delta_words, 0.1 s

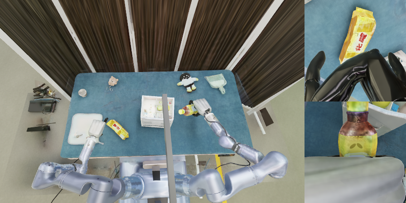R 277 985 372, -44 90 1, -30 -15 94, 54, tips -10 95 121, -25 139 142, -26 84 88, -42 83 81, -55 84 64. L -304 1088 284, 36 92 18, 34 -31 89, 98, tips 30 73 133, 45 158 136, 36 81 79, 48 81 65, 66 80 60. Camera 1229, 2 92 40, 100 -2 0

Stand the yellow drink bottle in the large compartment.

R left 8 up 33 away 7 cw 1 tipleft 6 close 46t500500500i500500500 L right 4 down 5 away 3 tipnear 1 cw 1 tipleft 2 close 2r500500500
